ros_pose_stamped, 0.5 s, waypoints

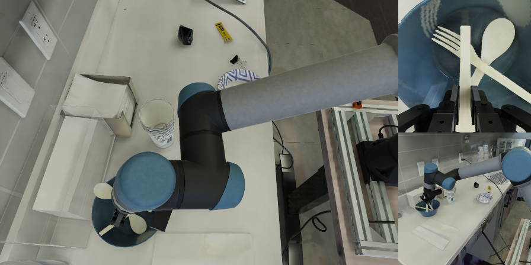R 768 210 87, 35 -9 -93, 25 97 0, 11. Camera 591 331 685, 3 -46 -89, -100 -7 0
pose: {position: {x: 0.7681, y: 0.2096, z: 0.0871}, orientation: {x: 0.124, y: 0.975, z: -0.024, w: 0.184}}
gripper: {position: 0.0108}

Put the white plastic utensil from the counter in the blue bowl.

pose: {position: {x: 0.7684, y: 0.2147, z: 0.0645}, orientation: {x: 0.123, y: 0.974, z: -0.023, w: 0.187}}
gripper: {position: 0.0259}
